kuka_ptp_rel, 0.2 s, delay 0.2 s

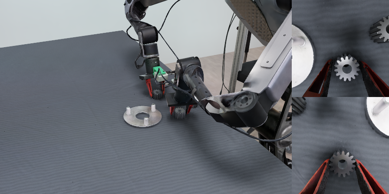R joints 2 125 -44 -39 -63 -5, 249 -186 18, 1 36 -93, 100 -2 0, 42. L joints -4 162 -59 36 76 7, 240 -19 18, -11 -35 -93, -96 30 0, 54. Camera 810 889 685, -38 -78 -49, -90 43 0

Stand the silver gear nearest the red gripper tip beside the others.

R: GRIP(25.1)
L: PTP_REL {A1 -2.68, A2 -0.35, A3 2.10, A4 -1.86, A5 0.55, A6 -1.95}
L: GRIP(55.7)
